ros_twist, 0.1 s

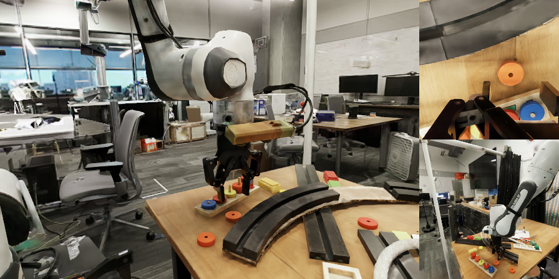R 451 84 60, 1 -1 -100, -97 23 -1, 57. Camera 68 -301 305, 62 76 -21, 77 -64 -2

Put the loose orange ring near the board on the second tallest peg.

twist: {linear: {x: 0.000, y: 0.000, z: 0.000}, angular: {x: 0.00, y: 0.00, z: 0.00}}
gripper: {position: 0.057}
